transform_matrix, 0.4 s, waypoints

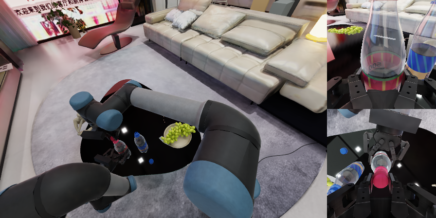R 515 145 263, -1 0 -100, 64 77 -1, 28. L 515 145 113, 57 -75 -35, -79 -61 1, 59. Camera 68 51 855, 57 -30 -76, -55 -83 -9
right matrix: -0.769 0.639 -0.008 0.515 0.639 0.769 -0.004 0.145 0.004 -0.009 -1.000 0.263; gripper: 0.028
left matrix: 0.215 -0.795 0.568 0.515 -0.271 -0.607 -0.747 0.145 0.938 0.007 -0.346 0.113; gripper: 0.059

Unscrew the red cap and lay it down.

right matrix: -0.768 0.640 -0.003 0.515 0.640 0.768 -0.001 0.145 0.002 -0.003 -1.000 0.269; gripper: 0.000
left matrix: 0.214 -0.796 0.566 0.515 -0.271 -0.605 -0.748 0.145 0.938 0.007 -0.345 0.113; gripper: 0.019
